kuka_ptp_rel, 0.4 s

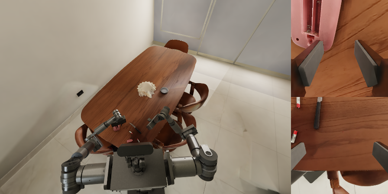R joints 149 -84 -123 -98 47 117 6, 430 -97 179, 26 29 -92, 74 -67 0, 79. L joints -126 -85 146 -93 -30 111 -80, 492 236 60, 2 8 -100, 34 -94 -7, 34. Camera -106 -49 1295, 62 -2 -78, -6 -100 -3

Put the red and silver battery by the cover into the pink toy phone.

R: GRIP(80.0)
L: PTP_REL {A1 6.86, A2 -12.89, A3 5.01, A4 1.52, A5 14.89, A6 5.48, A7 -22.59}
L: GRIP(32.3)
